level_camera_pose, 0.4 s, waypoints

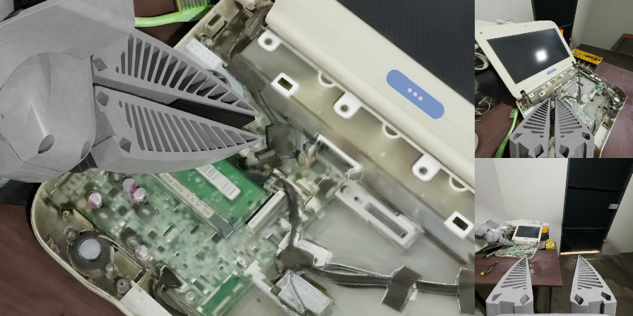R 43 591 -141, 57 34 75, 80 -3 -60, 119. L -8 762 330, 72 69 8, 12 -1 -99, 9. Camera 804, 0 93 38, 100 1 0
R511648215557534575580497440119 L498691332572569508512499401009

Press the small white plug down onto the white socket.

L498692332572569508511499401009
